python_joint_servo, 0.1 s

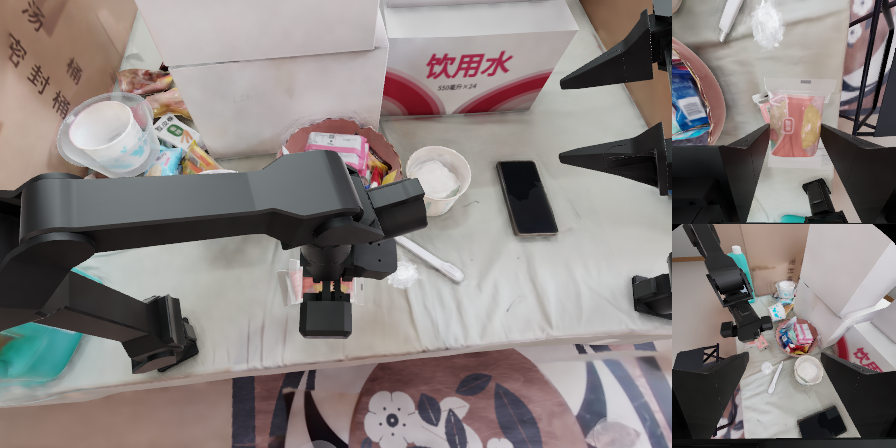R joints 0 71 92 -60 1 0, 112 -94 354, 28 73 -62, 94 -35 1, 86. L joints -10 88 67 -69 0 18, 57 146 101, 1 0 -100, -99 10 -1, 52. Camera -101 148 619, 43 -4 -90, -9 -100 0
right.servo_j([0.004, 1.235, 1.612, -1.050, 0.015, -0.003])
right.gripper.move(0.086)
left.servo_j([-0.171, 1.541, 1.175, -1.209, -0.004, 0.320])
left.gripper.move(0.052)

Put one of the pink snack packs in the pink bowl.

right.servo_j([0.007, 1.275, 1.791, -1.190, 0.018, -0.001])
left.servo_j([-0.047, 1.607, 1.380, -1.348, -0.006, 0.464])
left.gripper.move(0.046)
